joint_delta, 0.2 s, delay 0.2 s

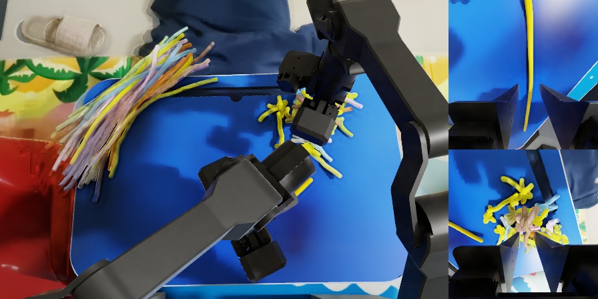R joints 12 126 105 -73 -1 -53, 398 -146 50, -8 1 -100, 90 -43 -8, 25. L joints -49 103 68 -57 0 14, 199 1 35, -2 2 -100, -89 -45 1, 35. Camera 130 9 708, 28 2 -96, 1 -100 -2

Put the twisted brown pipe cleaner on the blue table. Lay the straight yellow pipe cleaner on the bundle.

R500500500500500500499 L495515476540496493501
